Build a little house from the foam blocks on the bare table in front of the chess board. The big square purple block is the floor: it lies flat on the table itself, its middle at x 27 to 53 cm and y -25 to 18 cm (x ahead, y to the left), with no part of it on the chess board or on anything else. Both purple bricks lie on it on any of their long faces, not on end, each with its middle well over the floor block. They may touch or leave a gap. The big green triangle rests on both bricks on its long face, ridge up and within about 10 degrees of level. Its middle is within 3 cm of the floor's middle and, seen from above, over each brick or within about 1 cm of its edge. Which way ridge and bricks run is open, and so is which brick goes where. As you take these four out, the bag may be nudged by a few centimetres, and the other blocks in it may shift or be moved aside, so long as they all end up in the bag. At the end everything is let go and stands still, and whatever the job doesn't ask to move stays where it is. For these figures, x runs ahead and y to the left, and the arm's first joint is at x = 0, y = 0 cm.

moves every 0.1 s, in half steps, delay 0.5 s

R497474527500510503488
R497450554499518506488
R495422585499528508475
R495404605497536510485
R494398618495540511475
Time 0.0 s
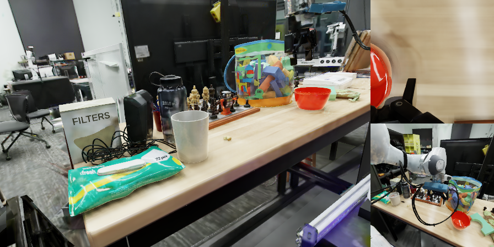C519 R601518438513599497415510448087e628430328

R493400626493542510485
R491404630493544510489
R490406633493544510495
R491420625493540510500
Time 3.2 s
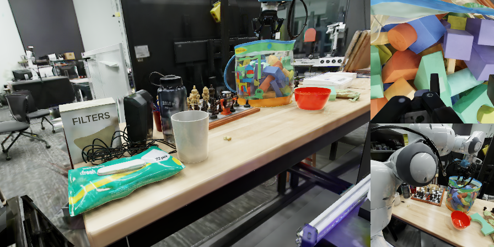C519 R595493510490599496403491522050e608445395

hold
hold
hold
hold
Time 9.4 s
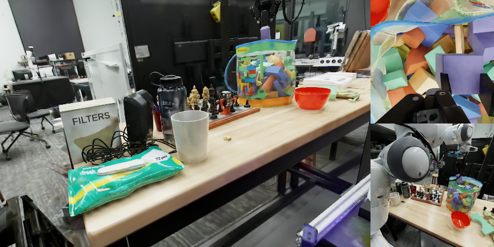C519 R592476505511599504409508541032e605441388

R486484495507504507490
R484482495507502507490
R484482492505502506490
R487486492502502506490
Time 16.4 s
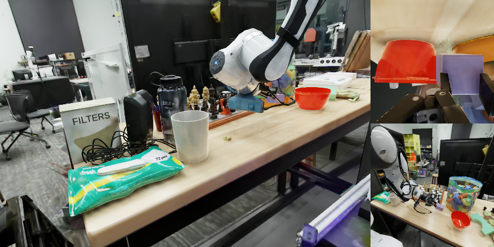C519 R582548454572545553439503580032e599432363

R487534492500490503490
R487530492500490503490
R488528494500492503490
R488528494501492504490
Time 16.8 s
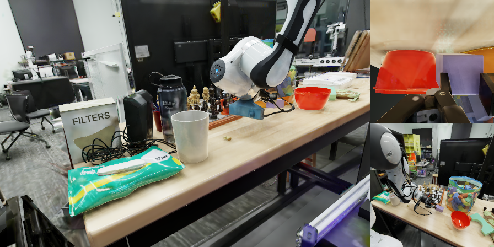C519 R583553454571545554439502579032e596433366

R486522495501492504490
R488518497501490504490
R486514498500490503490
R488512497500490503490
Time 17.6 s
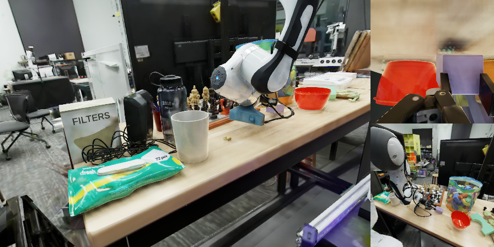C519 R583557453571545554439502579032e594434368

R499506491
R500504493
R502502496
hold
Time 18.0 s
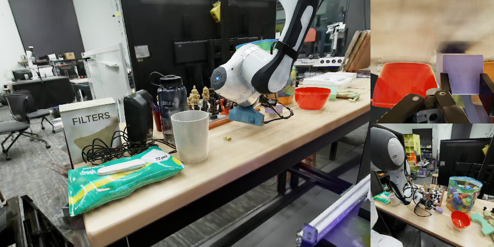C519 R581557454570545556437501578032e594435368

hold
hold
R502500499498502501519
R502500499498502501519
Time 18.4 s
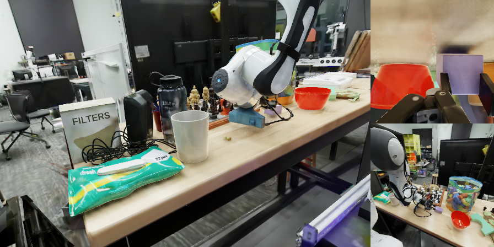C519 R581558453569545557435501576032e593435368

R502500499498502501519
R503496498500502500513
R502494499
R502492499
R502492499
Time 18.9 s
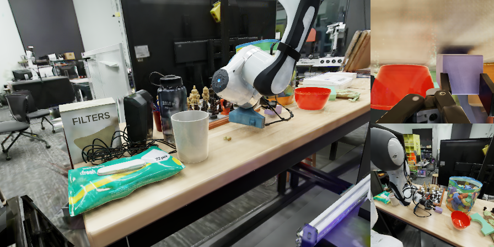C519 R581559453568545557435501576038e593435368

R502492499
R500494500
R500494500
R502496499
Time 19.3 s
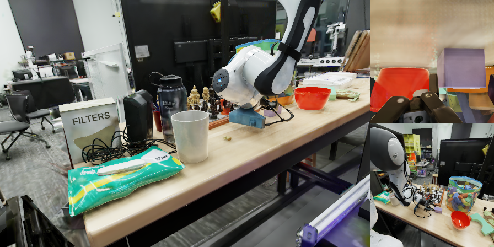C519 R581559453568546557436501576051e594435368

hold
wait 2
R478486484
R457472467
R458472469
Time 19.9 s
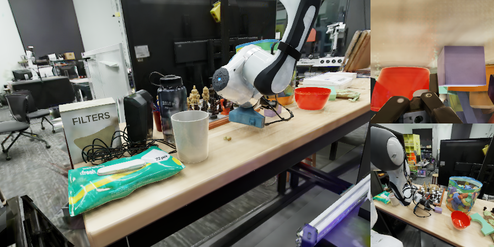C519 R581559453568546557436500577051e594434368

R445440485492490499500
R441412503484484499500
R443384534476476498500
R447364556472470498500
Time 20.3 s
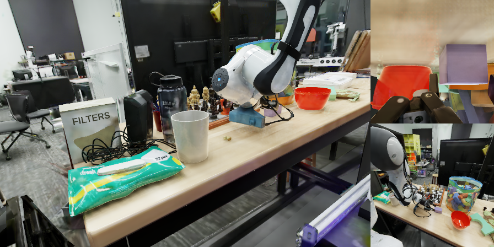C519 R580558451569546556437500577051e594434367

R455362574467466499500
R463370586464464501500
R473378599462462503500
R475384605460458502500
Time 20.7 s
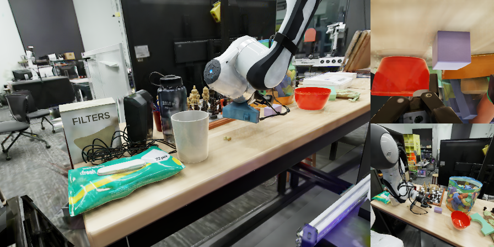C519 R571548449566548558432504574051e598432361

R477388608461456504500
R478390610462454503500
R482394609465452503500
R487398608466452505500
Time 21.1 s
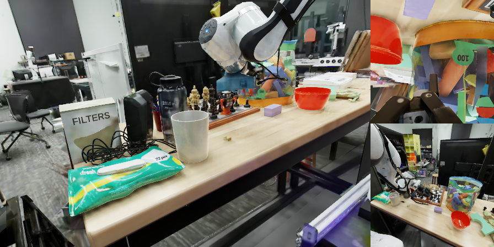C519 R565527459557556560422515560051e607429354

R493404606469450505500
R499410604470450507500
R505418600473450507500
R510426599475448506500
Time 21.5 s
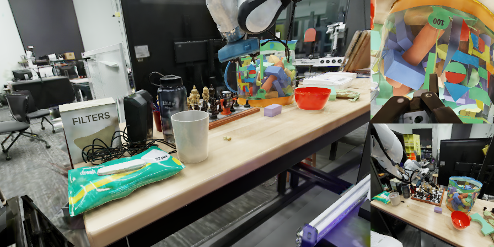C519 R562509473544569558411523539051e613428351

R514438598477448506500
R517450602479448508500
R522464602480450510500
R526474604483450510500
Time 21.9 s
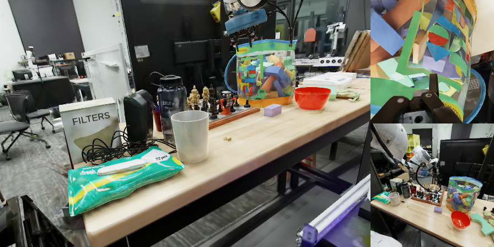C519 R563495484527580553404523513051e615428352

R531486604484450509500
R535496600483450507500
R539506595483452507500
R540514592483452507500
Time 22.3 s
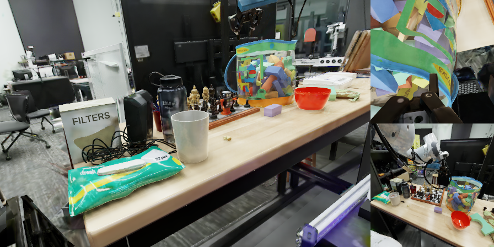C519 R565486493508589545402516485051e615428356

R540522590483452507500
R540530587483452507500
R536540580484454509500
R530544572487458507500
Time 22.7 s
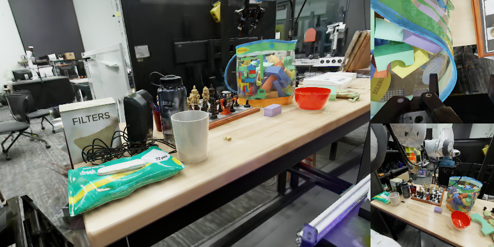C519 R570484502489593536408504460051e612430364

R525544566491464504500
R519540553491472501500
R513536545493478500500
R513530538496482501500
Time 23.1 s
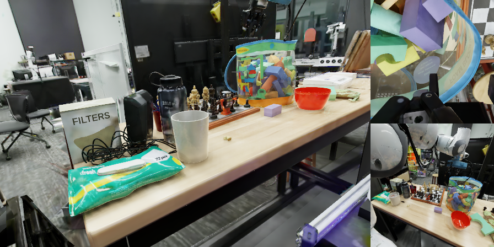C519 R574487509473594521421491439051e608434376

R513528535497484500500
R516528533497486500500
R518530532496486501500
R518528532496488501500
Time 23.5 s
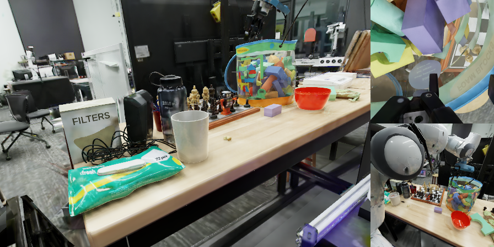C519 R575492513466594511432484428051e607440386

R519524530499492498500
R519520530
R519516526
R518512524
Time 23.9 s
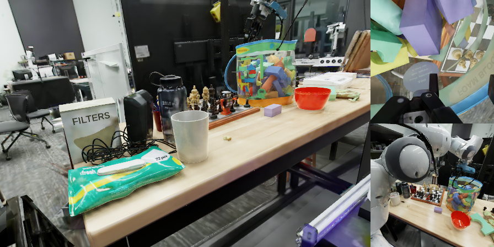C519 R575494514464593505439481423051e606443391

R518512522
R519512523
R517514520
R513512515
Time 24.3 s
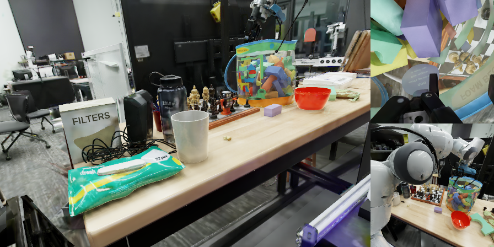C519 R575496515463593503442479421051e606445394

R506506508
hold
R499496498
R499496496
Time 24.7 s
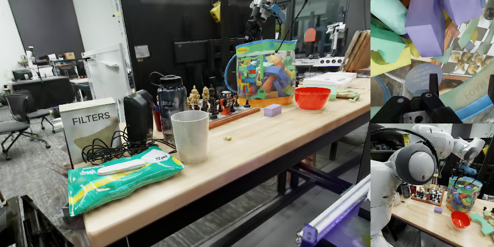C519 R576497517464593504441480421051e606446395

R502498496
R502500496
R502500496
R502500496
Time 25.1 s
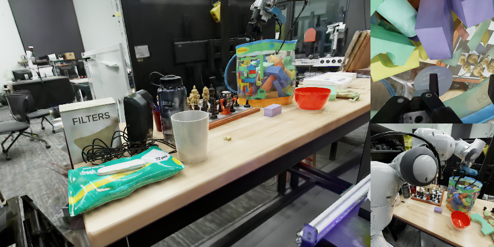C519 R577498518464593504442481421051e606447397

R502500496
R502500496
R502500496
R513526501494490502500
R525552504490480503500
R534572513488472504500
R533584525487468507500
R521584532490470507500
R509576533490474507500
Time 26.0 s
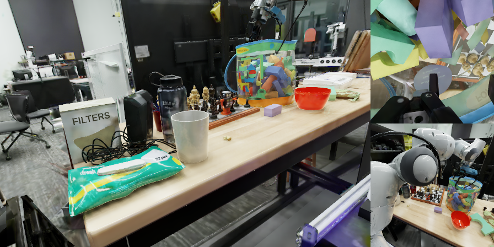C519 R577498518464593503442480421051e607448398

R492562526495482506500
R480550520499488506500
R473536514501492504500
R471526508504496505500
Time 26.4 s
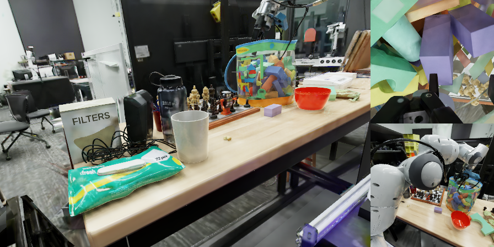C519 R583508516464593490453473416051e608454404

R476522508505498504500
R479522508505500504500
R480522507505500504500
R482522506505500504500
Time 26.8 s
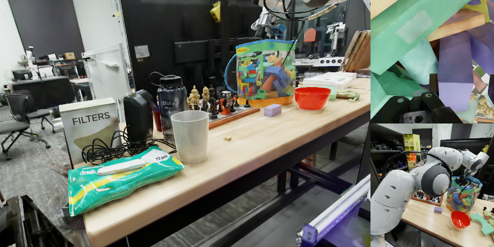C519 R583518518464592484460469414051e609460410

R485514506505500504500
R486510508505500504500
R487504507505500504500
R489504508505500504500
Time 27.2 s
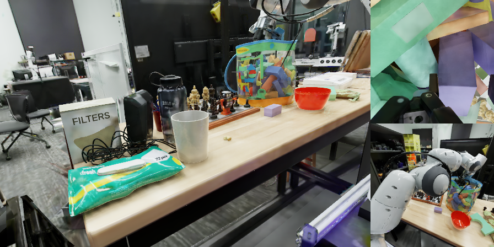C519 R582520518464592483460469414051e609461410

R489504508505500504500
R489504508505500504500
R489502505505500504460
R492500503504500502460
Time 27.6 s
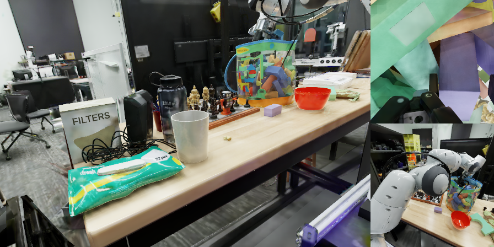C519 R581522517464592483461469414051e608461410

R497498500501500502460
R500496497500502500461
R500496497500502500468
R502498499500500500468
R500500500500500500468
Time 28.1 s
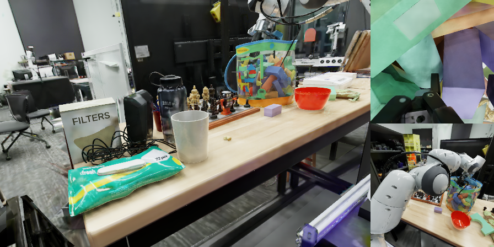C519 R580523519463592485461470413038e608461410

hold
hold
hold
hold
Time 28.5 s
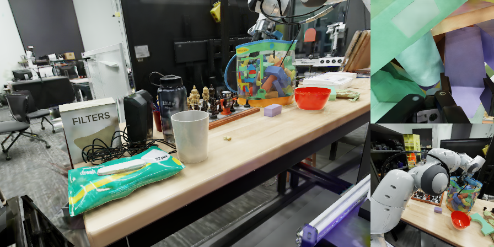C519 R580522518462592486461470413032e608460409

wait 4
R504490505
R504480509
R507466510
R508456511501502502490
R517436507502504503490
R525418504504508505490
R535390494504512509490
R544368486504516512490
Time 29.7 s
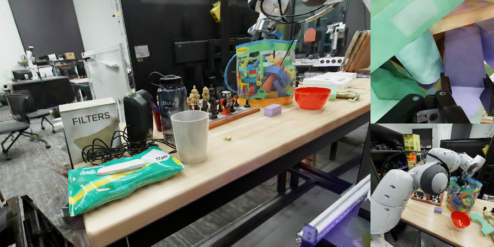C519 R580521519463592486461471412032e608460409

R544354476502518516490
R541350468500520517490
R529362462497520517490
R520374459495518516490
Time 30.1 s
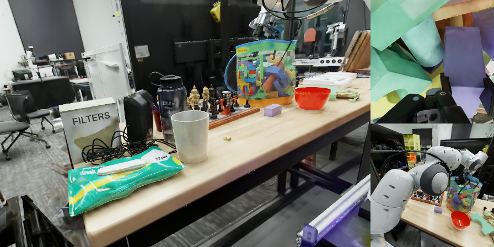C519 R582512521461591491461474412032e610458408

R507394455492516516490
R500410456489514515490
R496428456488512514490
R494442455487510512490
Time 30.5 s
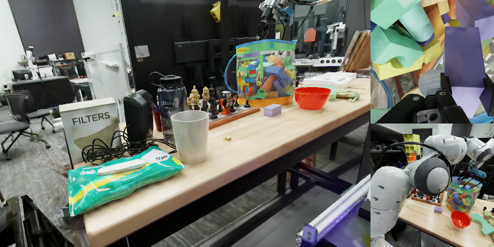C519 R589490518453588498456475414032e614452403

R494462465487508509490
R496480474489506505490
R496492481490504503490
R497496485491504501490
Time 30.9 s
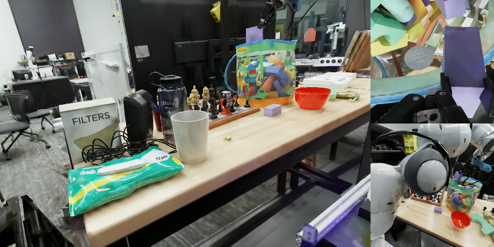C519 R590476513446584501453470417032e617448399

R497496485491502501490
R499496486491502501490
R502496489494502502490
R503494493
